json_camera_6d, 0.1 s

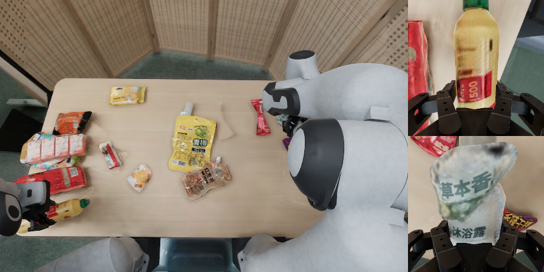R 368 -26 881, 25 65 72, 79 -57 24, 63. L -525 265 761, 4 49 87, 31 82 -48, 52. Camera 903, 1 -37 -93
{"right": {"position": [0.368, -0.026, 0.881], "rotation": [-0.564, -0.505, 0.654, 0.786, -0.571, 0.237], "gripper": 0.063}, "left": {"position": [-0.525, 0.265, 0.761], "rotation": [0.949, -0.292, 0.117, 0.311, 0.822, -0.477], "gripper": 0.052}}

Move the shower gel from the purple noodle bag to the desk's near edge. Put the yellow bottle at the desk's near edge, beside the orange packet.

{"right": {"position": [0.368, -0.026, 0.880], "rotation": [-0.562, -0.508, 0.653, 0.788, -0.568, 0.236], "gripper": 0.024}, "left": {"position": [-0.528, 0.262, 0.761], "rotation": [0.950, -0.290, 0.120, 0.311, 0.825, -0.472], "gripper": 0.012}}
